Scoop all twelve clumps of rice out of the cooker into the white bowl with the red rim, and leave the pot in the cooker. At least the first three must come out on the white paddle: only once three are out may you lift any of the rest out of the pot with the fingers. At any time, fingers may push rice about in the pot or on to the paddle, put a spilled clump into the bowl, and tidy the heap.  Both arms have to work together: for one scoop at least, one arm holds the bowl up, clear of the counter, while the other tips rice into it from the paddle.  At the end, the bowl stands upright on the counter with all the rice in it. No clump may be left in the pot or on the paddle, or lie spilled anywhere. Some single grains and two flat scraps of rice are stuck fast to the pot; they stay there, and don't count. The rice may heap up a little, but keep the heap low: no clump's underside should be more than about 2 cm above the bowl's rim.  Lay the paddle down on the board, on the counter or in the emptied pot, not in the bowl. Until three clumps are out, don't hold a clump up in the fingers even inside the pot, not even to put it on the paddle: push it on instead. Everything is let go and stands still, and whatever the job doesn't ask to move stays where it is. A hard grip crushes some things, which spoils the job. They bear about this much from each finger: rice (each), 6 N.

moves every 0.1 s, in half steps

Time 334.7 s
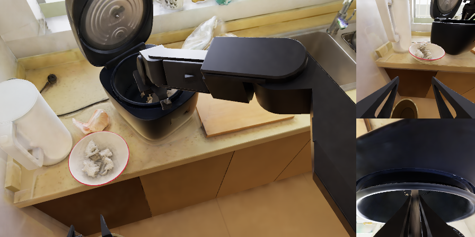C557 R482657377491596526408502460016e543577325 L444675284467524591594500534070e482664166

R498494508
R498492508
R498494508
R496494505
R495494503
R496494501
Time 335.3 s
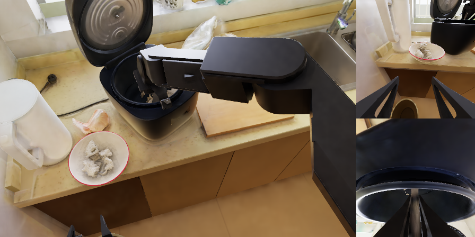C557 R482657377491596526408502461016e543577325 L444675284467524591594500534070e482664166

R496494501
R498496501
R498496501
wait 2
R496498505504500499490
R491498510506500500490
R493498508
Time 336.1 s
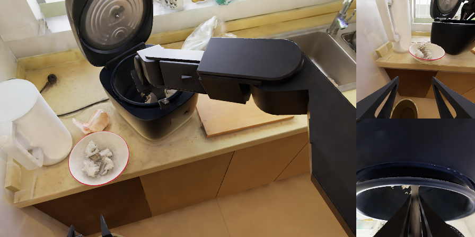C557 R481656378491596528408504460016e541577324 L444675284467524591594500534070e482664166

R493500508500492500490
R493502510496484501490
R497502510498490501490
R497504510498490501490
